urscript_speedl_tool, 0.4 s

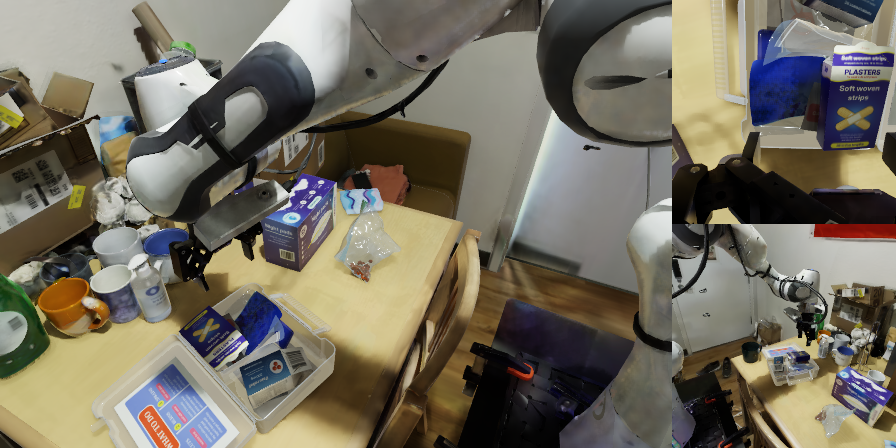R -181 487 510, 5 100 4, -68 6 -74, 89. Camera 673, 0 60 80, 100 0 0

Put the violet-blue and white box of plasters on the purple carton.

speedl(in_tool([0.008, 0.082, 0.103, 0.02, 0.00, 0.01]), a=5)
rq_move(0)
